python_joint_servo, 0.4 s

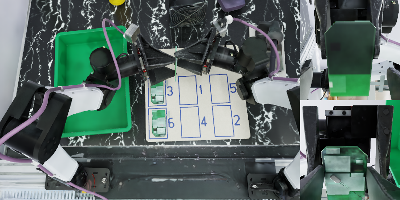R joints 22 109 44 65 -49 91, 333 -3 188, 32 95 1, 0 1 -100, 43. L joints -21 103 38 65 50 -90, 309 21 188, 32 -95 -1, 1 -1 100, 77. Camera 3 11 850, 29 9 -95, 4 -100 -8
right.servo_j([0.391, 1.894, 0.771, 1.131, -0.852, 1.591])
right.gripper.move(0.043)
left.servo_j([-0.375, 1.793, 0.656, 1.128, 0.873, -1.571])
left.gripper.move(0.077)

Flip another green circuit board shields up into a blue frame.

right.servo_j([0.326, 1.788, 0.785, 0.828, -0.912, 1.406])
right.gripper.move(0.029)
left.servo_j([-0.274, 1.649, 0.652, 0.811, 0.930, -1.418])
